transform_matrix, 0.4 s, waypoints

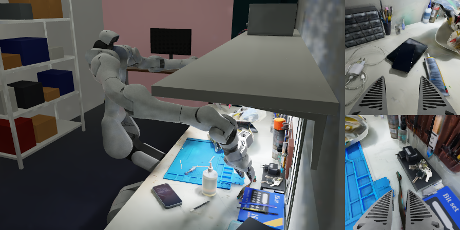R 398 -371 60, 35 46 -82, 79 -61 0, 35. L 344 458 88, 52 -44 -73, -65 -76 0, 91. Base. Camera 224 -1440 709, -12 93 -34, 99 13 0
right matrix: 0.498 0.793 0.351 0.398 0.648 -0.609 0.456 -0.371 0.576 0.000 -0.818 0.060; gripper: 0.035
left matrix: 0.555 -0.652 0.517 0.344 -0.479 -0.758 -0.442 0.458 0.680 -0.002 -0.733 0.088; gripper: 0.091
base: 0.000 0.000 0.000

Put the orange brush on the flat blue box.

right matrix: 0.464 0.820 0.335 0.402 0.669 -0.573 0.474 -0.362 0.580 0.004 -0.814 0.051; gripper: 0.036
left matrix: 0.557 -0.656 0.509 0.344 -0.483 -0.755 -0.444 0.459 0.675 0.002 -0.738 0.088
base: 0.000 0.000 -0.001
